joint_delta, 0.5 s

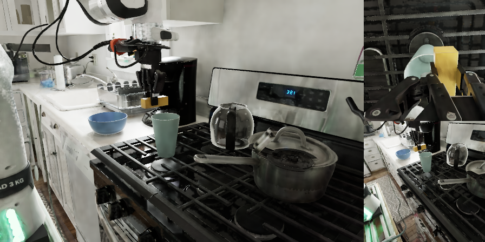R joints -11 -22 20 -148 7 128 6, 406 59 213, 1 -3 -100, 4 100 -3, 28. Camera -10 -605 379, 60 75 -28, 78 -63 0

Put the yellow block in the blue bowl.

R533562563557514503584472
